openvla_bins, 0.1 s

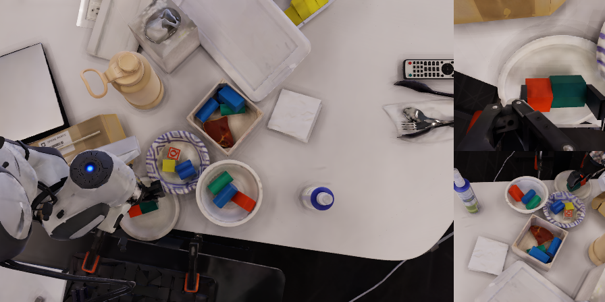R -201 121 1130, 7 26 96, 95 -32 2, 67. Camera 1177, 0 -8 -100

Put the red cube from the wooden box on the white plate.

128 128 128 128 128 128 94
